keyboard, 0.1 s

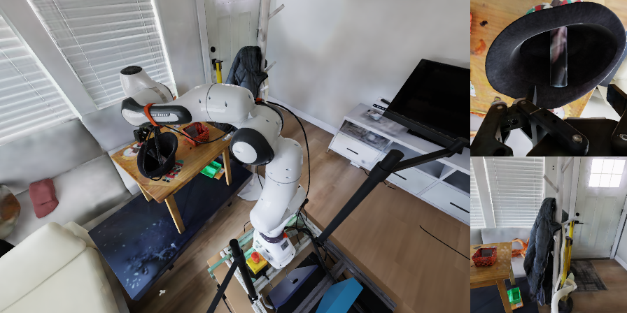R -401 575 654, -17 98 10, -41 2 -91, 86. Camera 1330, 0 73 68, 100 0 0

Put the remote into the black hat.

-
